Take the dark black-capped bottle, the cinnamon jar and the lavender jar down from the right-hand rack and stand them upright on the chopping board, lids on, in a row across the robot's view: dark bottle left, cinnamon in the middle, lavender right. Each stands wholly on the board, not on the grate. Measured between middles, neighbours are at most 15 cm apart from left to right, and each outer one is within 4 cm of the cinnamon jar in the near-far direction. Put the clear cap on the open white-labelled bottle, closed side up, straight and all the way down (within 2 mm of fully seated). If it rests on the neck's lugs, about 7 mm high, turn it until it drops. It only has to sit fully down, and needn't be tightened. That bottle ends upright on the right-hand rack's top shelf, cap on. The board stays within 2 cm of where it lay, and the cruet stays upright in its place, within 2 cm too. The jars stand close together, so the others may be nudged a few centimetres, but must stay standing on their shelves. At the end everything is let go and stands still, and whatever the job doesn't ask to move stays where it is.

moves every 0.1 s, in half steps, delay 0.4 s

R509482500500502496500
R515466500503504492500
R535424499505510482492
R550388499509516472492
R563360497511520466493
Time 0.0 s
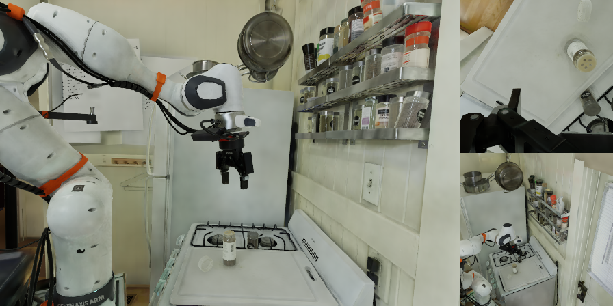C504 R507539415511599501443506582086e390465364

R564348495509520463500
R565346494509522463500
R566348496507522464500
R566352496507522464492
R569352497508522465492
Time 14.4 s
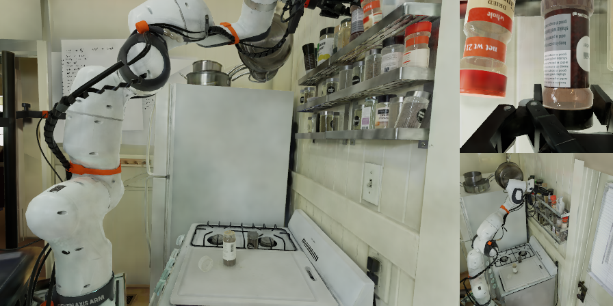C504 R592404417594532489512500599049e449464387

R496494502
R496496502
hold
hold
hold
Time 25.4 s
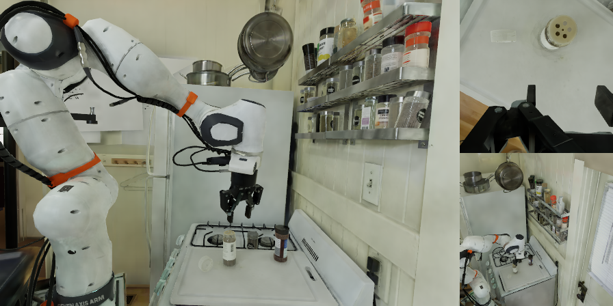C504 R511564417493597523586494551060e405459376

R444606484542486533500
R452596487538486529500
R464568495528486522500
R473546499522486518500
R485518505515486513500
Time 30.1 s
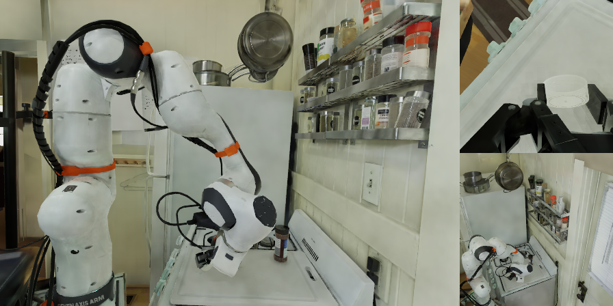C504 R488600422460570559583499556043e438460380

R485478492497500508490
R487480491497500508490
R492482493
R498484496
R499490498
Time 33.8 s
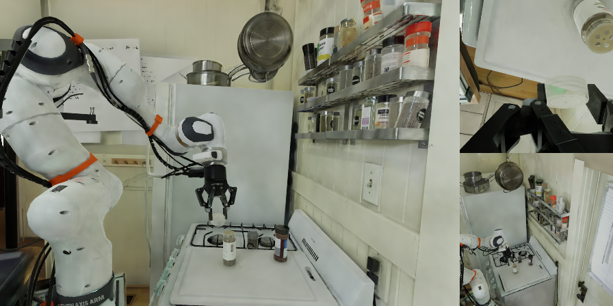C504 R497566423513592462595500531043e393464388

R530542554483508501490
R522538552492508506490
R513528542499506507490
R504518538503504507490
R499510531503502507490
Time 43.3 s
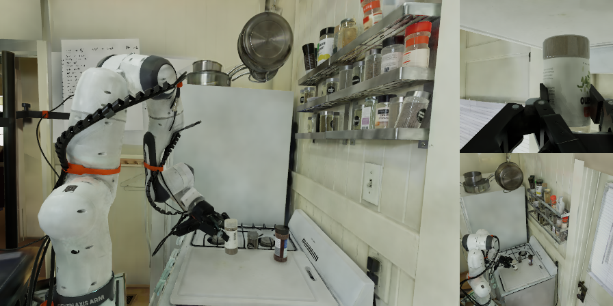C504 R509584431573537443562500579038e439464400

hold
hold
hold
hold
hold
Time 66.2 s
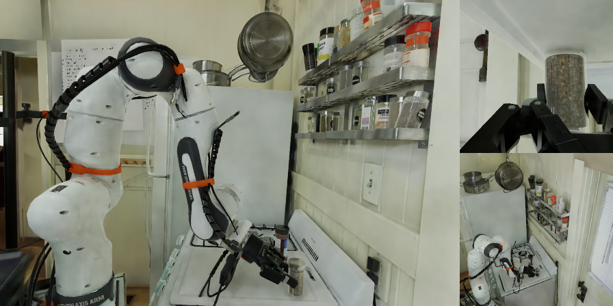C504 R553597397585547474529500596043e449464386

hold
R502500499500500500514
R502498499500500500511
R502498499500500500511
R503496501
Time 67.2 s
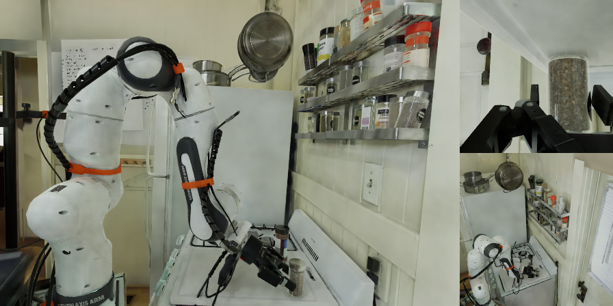C504 R552597397584548474529500596054e448464385

R476352520496496495500
R487334524495494494500
R496326524495492494500
R505326524494492496500
R508326523495490498500
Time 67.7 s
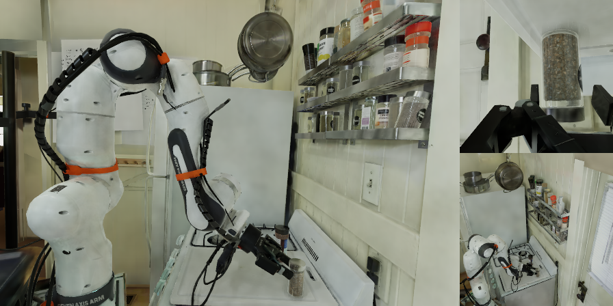C504 R550588399583550475530498596054e439461385

R515330522495490498500
R522334523496490497500
R524344522496490497500
R524352524496492497500
R524360522496492500500
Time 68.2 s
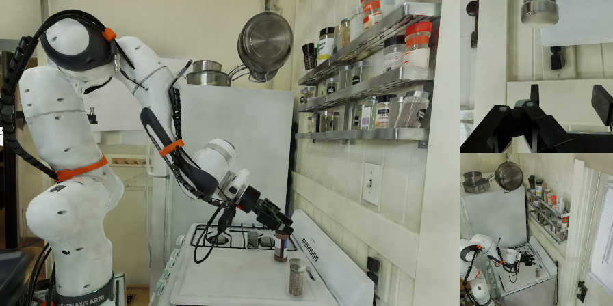C504 R550560405585548479525499597054e414459383

R524364524496492500500
R523364525496490500500
R523362527496490500500
R523356531498488501500
R524352533498488501500
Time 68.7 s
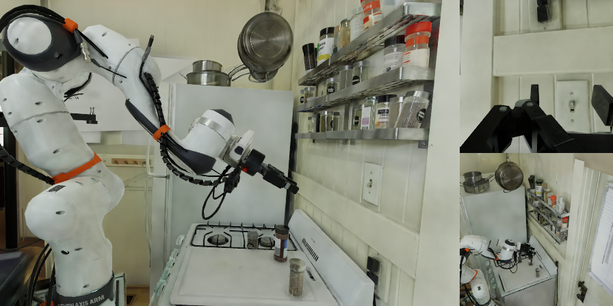C504 R553533409586547482521498598054e400461381

R526346532496490502500
R527346529495492503500
R528348531495492504500
R529350533495492504500
R530352532494492507500
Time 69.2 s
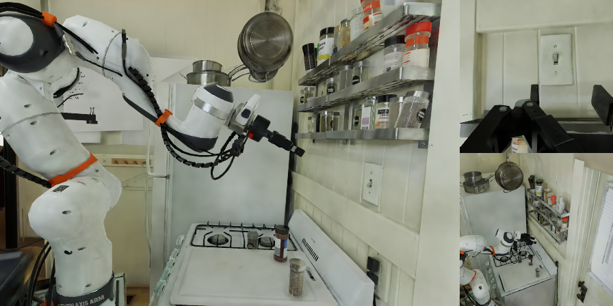C504 R556509414588546488515498599054e395462378

R534354535494490507500
R537358538494490507500
R543362540495490509500
R542382538495492509500
R541398536495492509500
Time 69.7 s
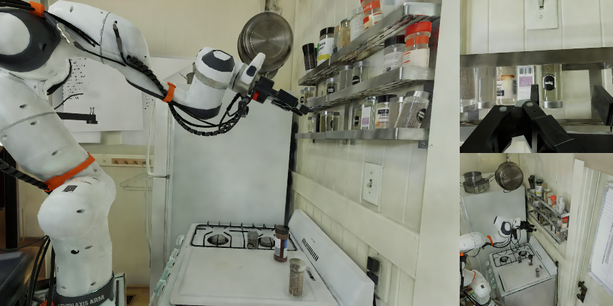C504 R558476419589544492510498600054e397462372

R536430530495494509500
R532452525495494509500
R525478519497496508500
R520492515497498508500
R516502510497498508500
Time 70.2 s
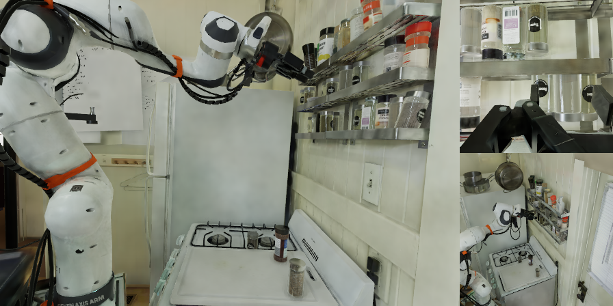C504 R561451423590544496505498600054e403460371

R511504510495498509500
R511506508497498508500
R509504509497498508500
R509504509497498508500
R508502507
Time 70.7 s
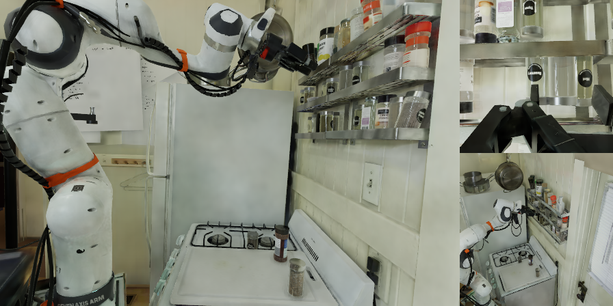C504 R563446425590544497504498600054e407459372

R506500504
hold
hold
hold
R496500497
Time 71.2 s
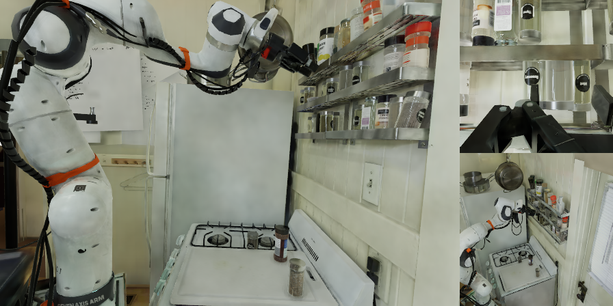C504 R564447426588547497503500600054e410459372

R496500497
R496502497
R496502497
R496500497
R496500497
R496502497
R523512502
R552524507500504500500
R557526509
R579530514
R594526516502506495500
R586516515503506492500
R591506511503506492500
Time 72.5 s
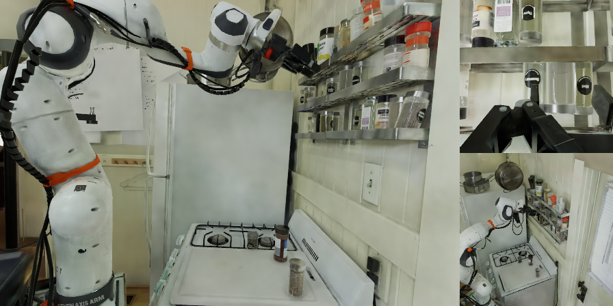C504 R567449426587548496504501600054e412459373

R589494507503504492500
R576486502503504492500
R572486502503502492500
R565486503504502494500
R557488504504500494500
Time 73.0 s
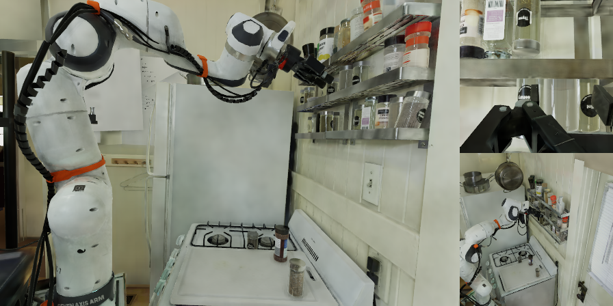C504 R578455428587550495505502600054e421458378

R543490507502500495500
R532492507
R523492507
R520492504
R517492503
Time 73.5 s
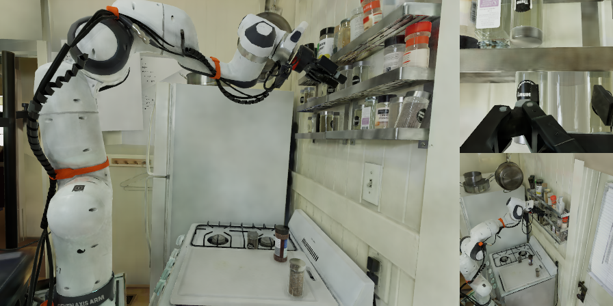C504 R587455427587549493507501600054e428459381

R515494504
R512498503501498497475
R506500504501498497475
R501500502500500500478
R498500501500500500487
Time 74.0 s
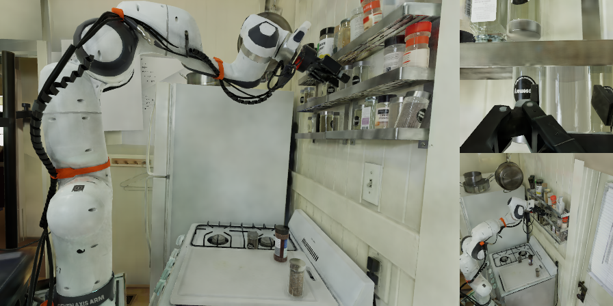C504 R590454427588548494507500600054e430459382

R496500500500500500487
R496500500500500500487
R496490500
R496478500
R497468499
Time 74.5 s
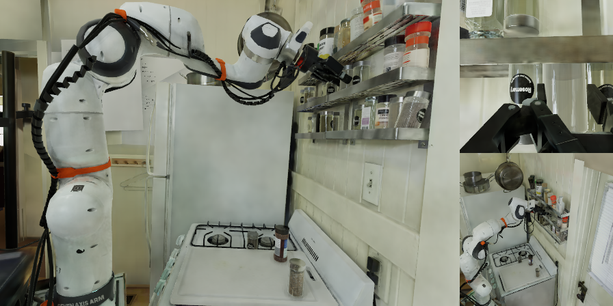C504 R591453428588547494506500600043e432459382

R496464497
R498474496
R499484498
R500494500
hold
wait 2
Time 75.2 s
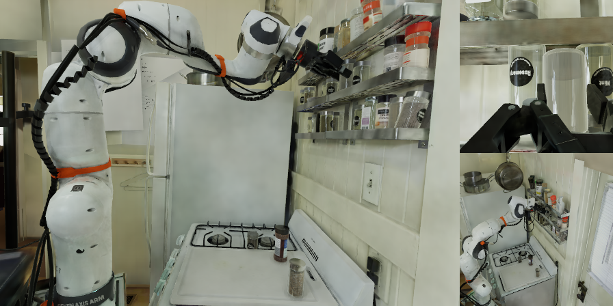C504 R591449428589546495506499600043e432459382

R498498496
hold
hold
hold
hold
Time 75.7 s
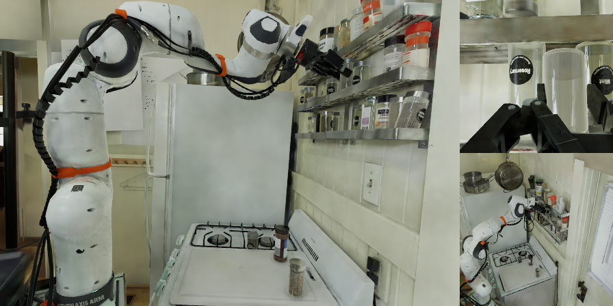C504 R591449428588546495506500600043e432459383

hold
R486500502
R472500502
R451500503
R430500502
R413502499
R403506496
R404518492
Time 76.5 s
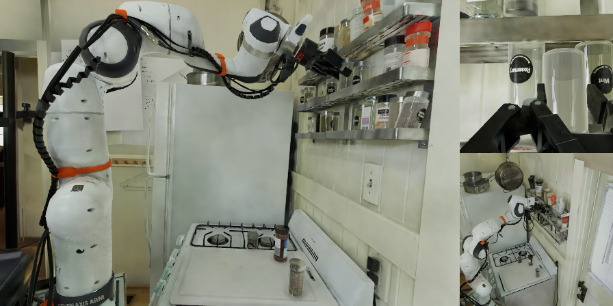C504 R590448428588547495506500600043e432459382

R405530489
R420568484502506499490
R432602481502508499490
R443640478504508498490
R452658478503506496490
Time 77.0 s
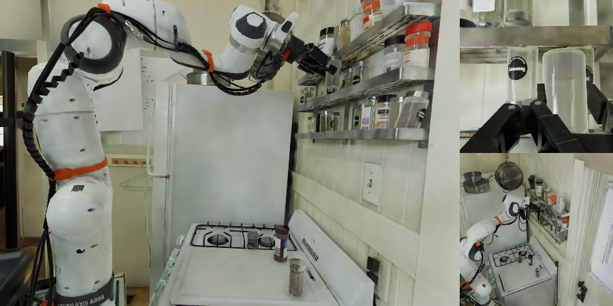C504 R579447430588547495505501600043e424458380

R456668476504504494490
R455670475504504494490
R451668476505504496490
R450666477506504495490
R448662478506504495490
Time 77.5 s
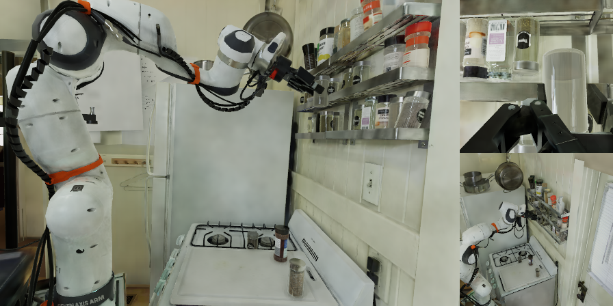C504 R572462429587549492508502600043e415458376

R449662480506502495490
R449662480507502497490
R450662482505502497490
R450662483505502497490
R454664486507502497490
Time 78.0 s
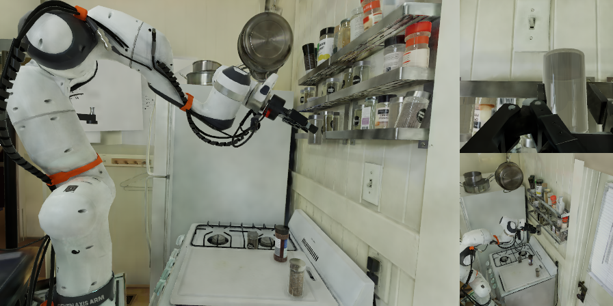C504 R568495425587548488512503599043e410459377

R457666487508502498490
R459670488509502500490
R460670490508502503490
R461670487507504501490
R463670486505504502490
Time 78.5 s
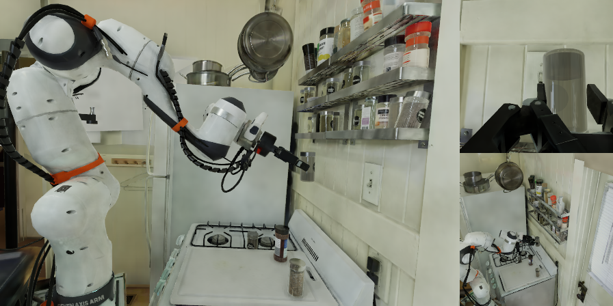C504 R562524421588546485515503599043e410459380

R463670486505504502490
R466668489505504502490
R468666493506502499490
R473656499506500499490
R475646503507500501490
